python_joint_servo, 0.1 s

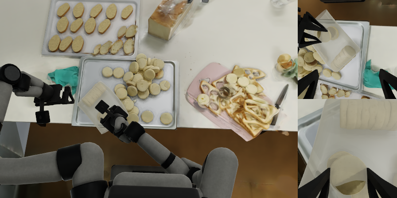R joints 11 5 -57 -112 -13 58 -2, 339 192 44, 44 55 -70, 80 -60 4, 49. L joints 2 92 15 -111 -50 -84 -21, 342 342 202, -1 -32 -95, 2 95 -32, 89. Camera -2 17 1204, 34 -1 -94, 1 -100 1
right.servo_j([0.186, 0.087, -1.001, -1.952, -0.225, 1.021, -0.040])
right.gripper.move(0.049)
left.servo_j([0.042, 1.601, 0.260, -1.941, -0.879, -1.468, -0.362])
left.gripper.move(0.089)

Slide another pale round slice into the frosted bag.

right.servo_j([0.237, 0.044, -0.992, -1.926, -0.228, 1.014, 0.003])
right.gripper.move(0.048)
